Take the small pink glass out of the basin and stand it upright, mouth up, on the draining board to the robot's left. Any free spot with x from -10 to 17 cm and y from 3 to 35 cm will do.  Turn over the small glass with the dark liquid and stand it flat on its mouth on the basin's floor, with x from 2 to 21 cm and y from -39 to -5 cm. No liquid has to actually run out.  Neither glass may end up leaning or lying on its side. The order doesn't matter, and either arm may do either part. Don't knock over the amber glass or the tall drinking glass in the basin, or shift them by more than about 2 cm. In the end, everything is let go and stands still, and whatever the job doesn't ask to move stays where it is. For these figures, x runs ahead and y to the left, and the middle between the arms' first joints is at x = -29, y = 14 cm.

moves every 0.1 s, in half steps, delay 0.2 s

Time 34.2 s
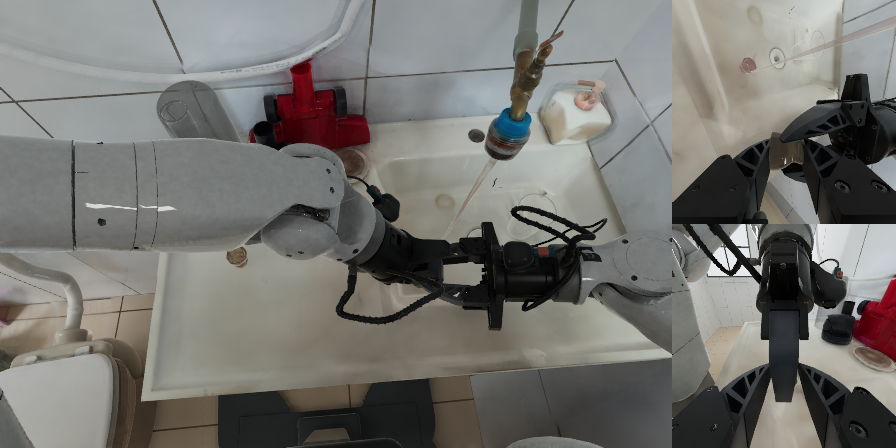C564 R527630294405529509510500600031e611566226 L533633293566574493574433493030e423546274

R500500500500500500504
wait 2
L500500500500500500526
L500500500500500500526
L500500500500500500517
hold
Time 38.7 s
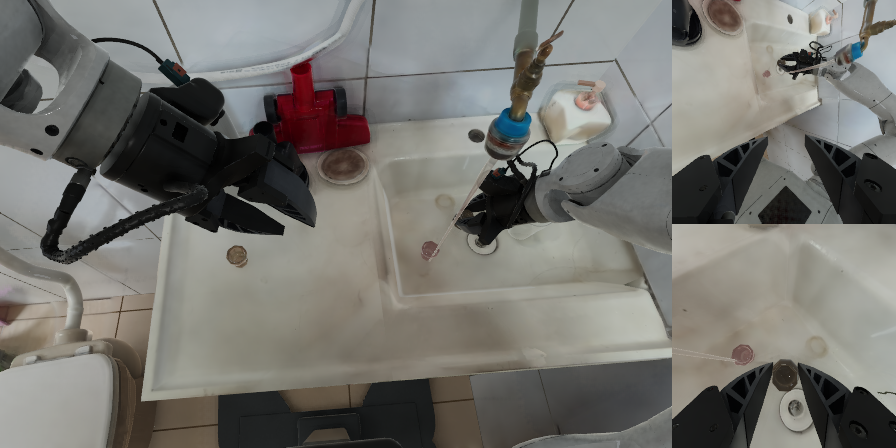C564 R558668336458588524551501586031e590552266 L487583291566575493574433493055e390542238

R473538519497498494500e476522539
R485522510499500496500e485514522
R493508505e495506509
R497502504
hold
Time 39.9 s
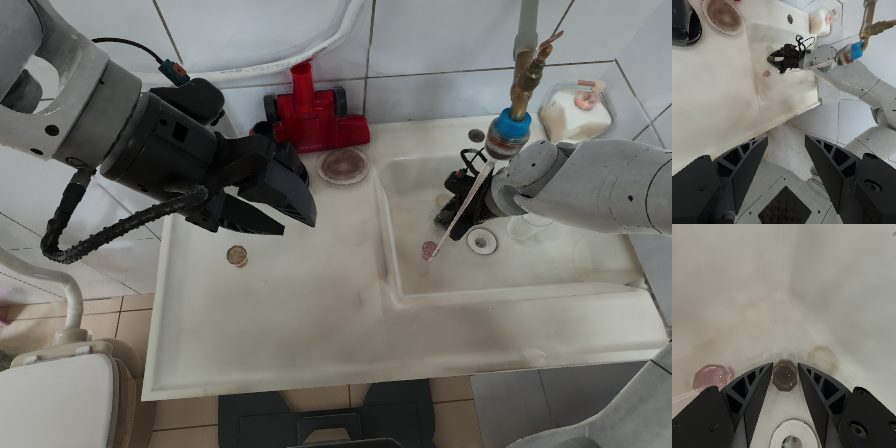C564 R553677340464591522551500586031e584557276 L487583291566575493574433493055e390542238

R498504500
R498504500
R498506500
R500506500
R500506502
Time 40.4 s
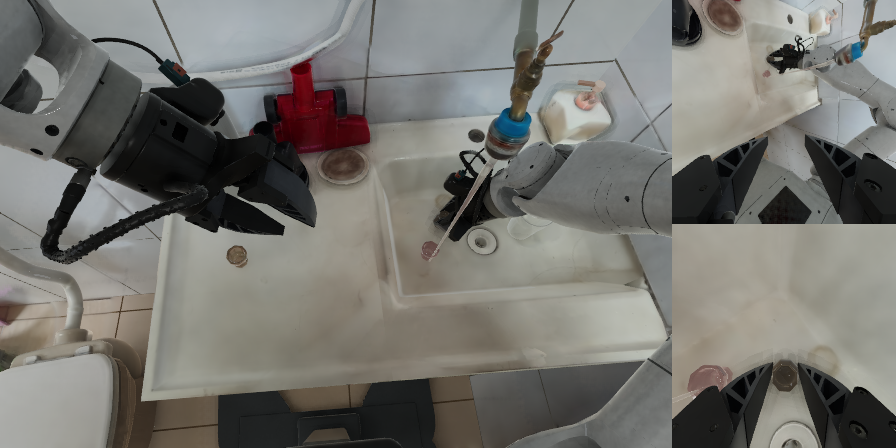C564 R553678340464591522551500586031e584558277 L487583291566575493574433493055e390542238

R500506502
R500508500
R500510498
R500500500
R500500500
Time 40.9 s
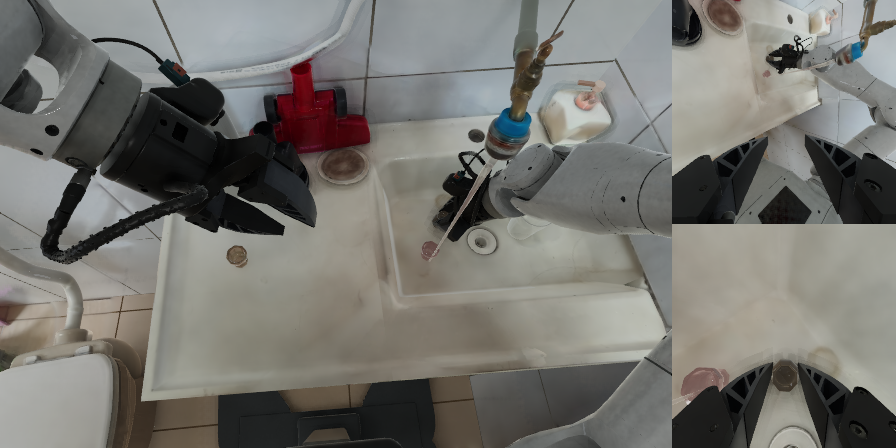C564 R552679341463590523551499586031e584558278 L487583291566575493574433493055e390542238

hold
hold
R500502498500500500530
R500502498500500500530
R500502498500500500519
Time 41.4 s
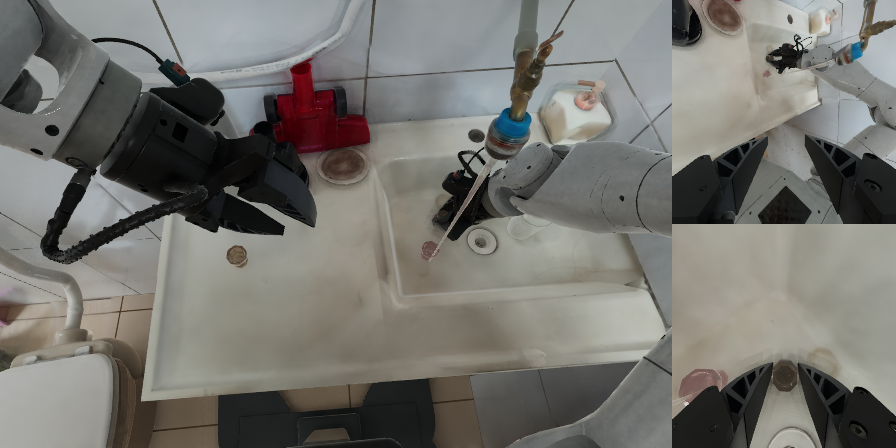C564 R552679341464590522551499586040e583558278 L487583291566575493574433493055e390542238

hold
hold
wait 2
R499478496
R497456492
R490432470506502499500
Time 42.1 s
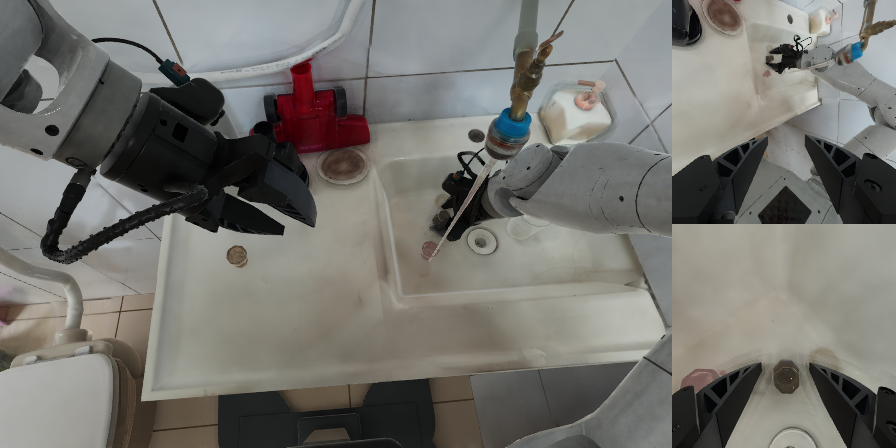C564 R552678340464591522551500586059e584556276 L487583291566575493574433493055e390542238

R481420445510506499500
R484450457506504501500
R494484485
hold
hold
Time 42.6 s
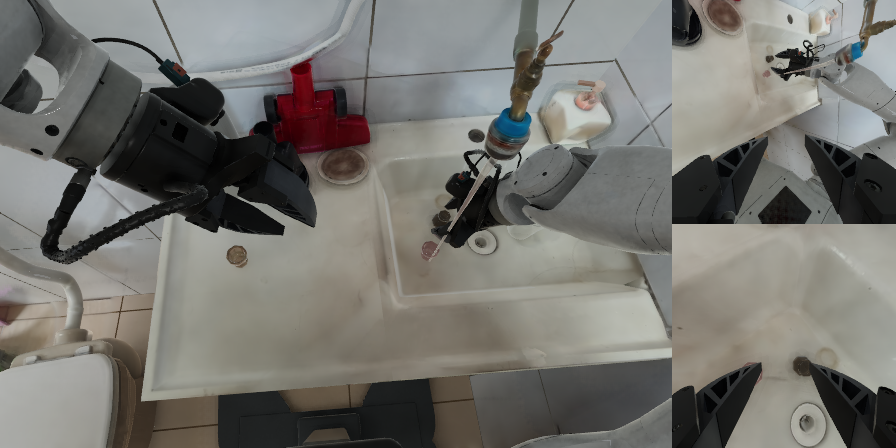C564 R550665333465590527553495585059e586547265 L487583291566575493574433493055e390542238

hold
R493500475496504499500e501492490
R478502428492508501500e506480471
R469502413490506503500e507478467
R481500447494502501500e505488480
R496498487
hold
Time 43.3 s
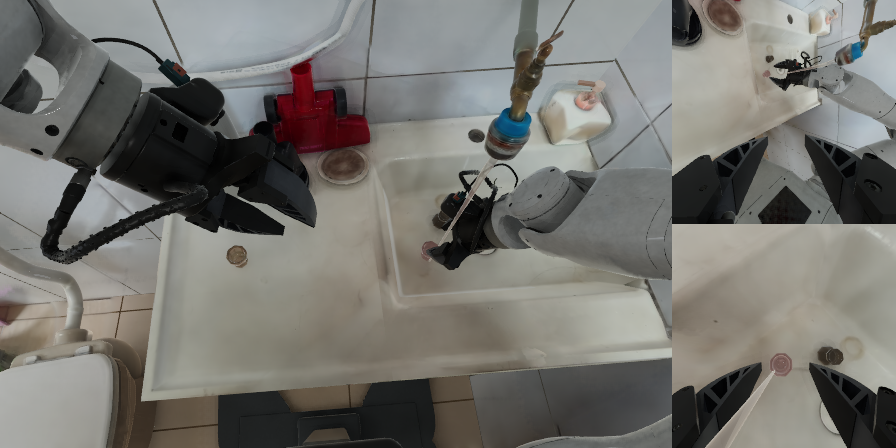C564 R546666321465591524557500582059e587545262 L487583291566575493574433493055e390542238

hold
hold
R500510502
R498520502
R496526501
R494526503
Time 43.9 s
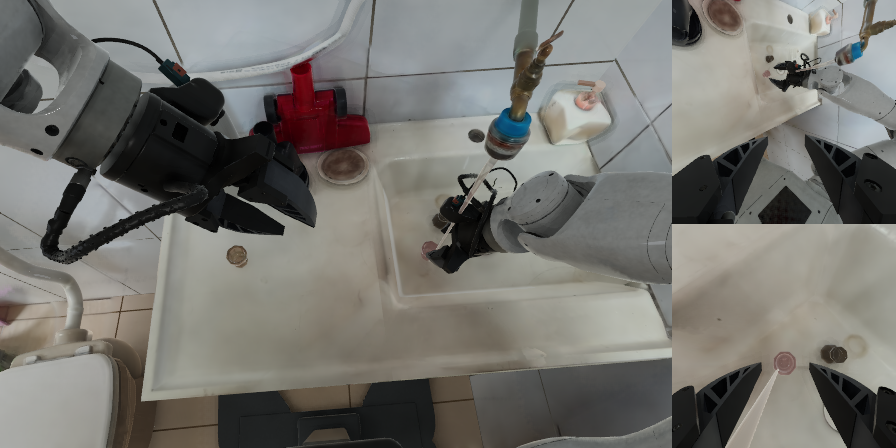C564 R546668321466591524557500582059e587545262 L487583291566575493574433493055e390542238

R495526503
R495524503
R494524503
R493524505
R495520503
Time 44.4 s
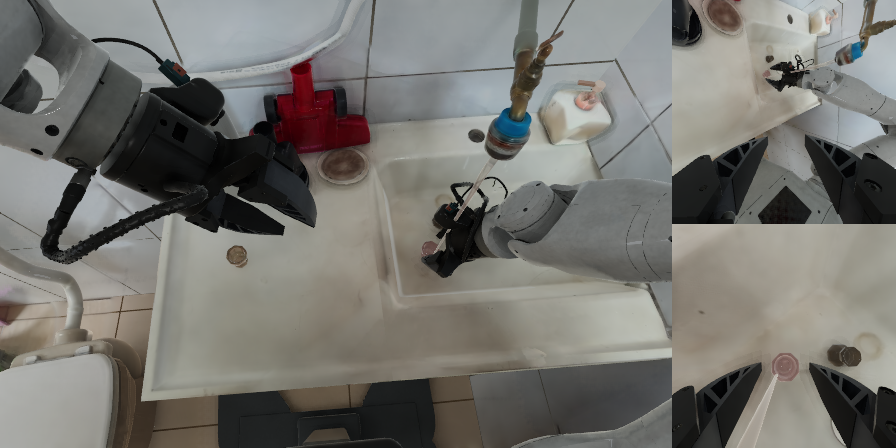C564 R545674321466591524557500582059e587549267 L487583291566575493574433493055e390542238

R495514503
R495508503500500502494
R498502502500500502494
R498500502500500500487
R498500502500500500487
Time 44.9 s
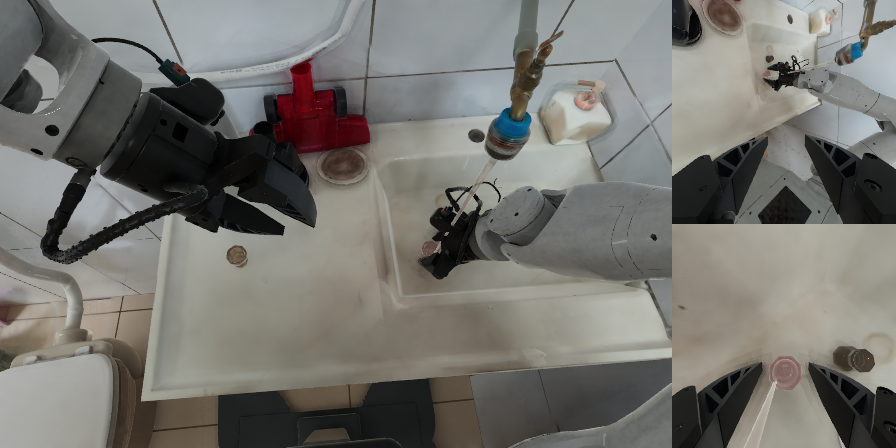C564 R545677322466591524557500582054e587552269 L487583291566575493574433493055e390542238

R498498502500500500487
R498500500500500500487
R498500500500500500487
R500500500500500500487
R500500500500500500487
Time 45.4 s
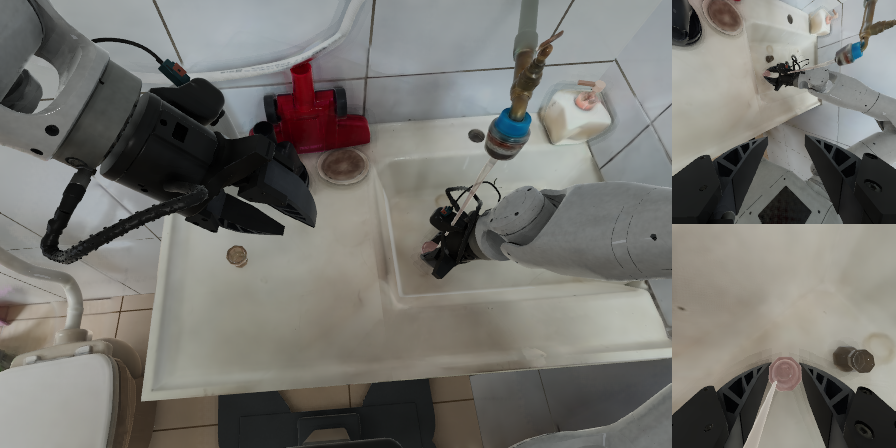C564 R544677322465591524557500582034e587552269 L487583291566575493574433493055e390542238

R500500500500500500494
R500500500500500500494
R498480498500500500494
R495460495500500500504
R478438483503508505500
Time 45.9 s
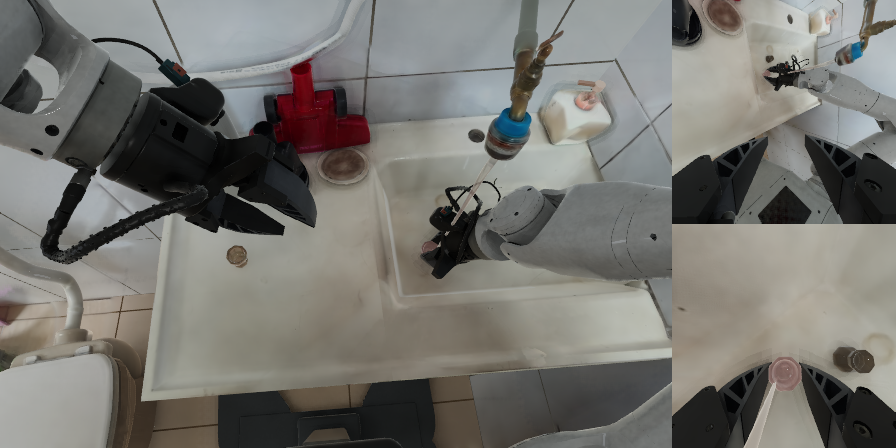C564 R544676322466591524557500582034e588550267 L487583291566575493574433493055e390542238

R466426469505514509500
R455420460507516511500
R455422460507518509500
R454422455505518509500
R453422457505516509500
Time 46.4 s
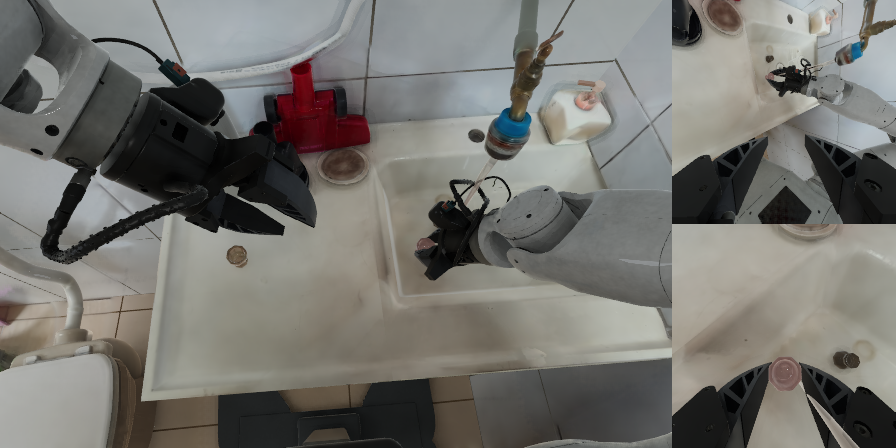C564 R536658315463587532567501574034e589542254 L487583291566575493574433493055e390542238

R473454474505508507500
R491486491
hold
hold
hold
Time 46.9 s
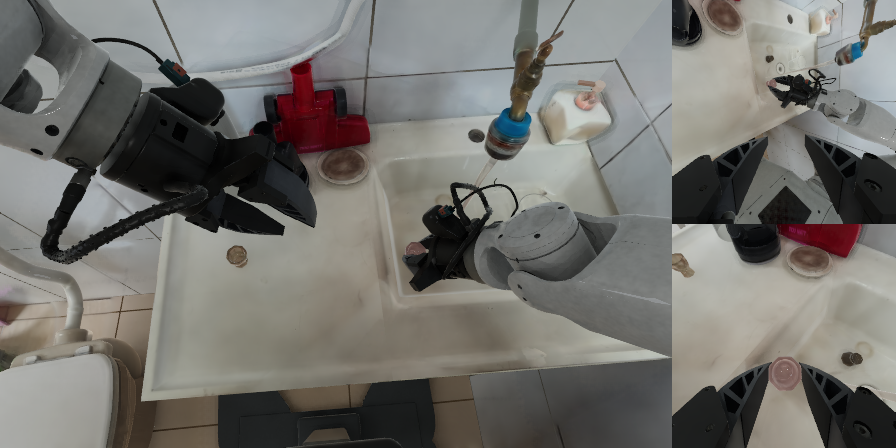C564 R530648309462585537572502569034e588536244 L487583291566575493574433493055e390542238

R494496503500500498500e489492507
R477490509499498494500e457472520
R448486511497494490500e420456540
R419492503496490485500e392452552
R399506486494484487500e381460556
R399518472491482491500e390474550
